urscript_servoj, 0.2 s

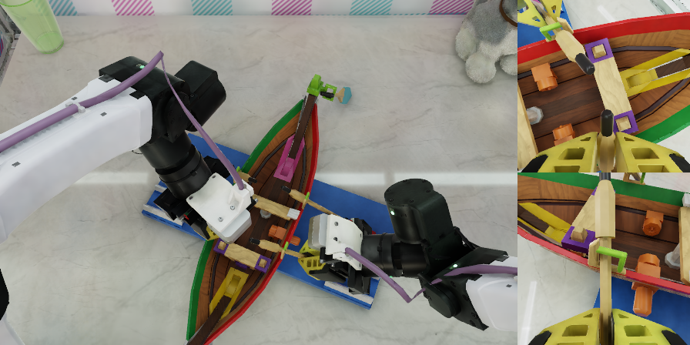R joints 32 82 22 19 -42 -34, 204 -50 74, 13 86 -50, 99 -11 6, 6. L joints -31 106 83 -73 29 102, 235 72 122, -33 -37 -87, -74 67 0, 11. Camera 12 2 714, 46 3 -89, 1 -100 -2
servoj([0.5587, 1.4368, 0.3777, 0.3364, -0.7267, -0.5889]) # right
rq_move(240) # right
servoj([-0.5443, 1.8533, 1.4529, -1.2709, 0.5073, 1.7888]) # left
rq_move(225) # left

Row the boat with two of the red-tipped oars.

servoj([0.5519, 1.4445, 0.3923, 0.3109, -0.7563, -0.6088]) # right
rq_move(255) # right
servoj([-0.5546, 1.8628, 1.4639, -1.2856, 0.5069, 1.7972]) # left
rq_move(255) # left
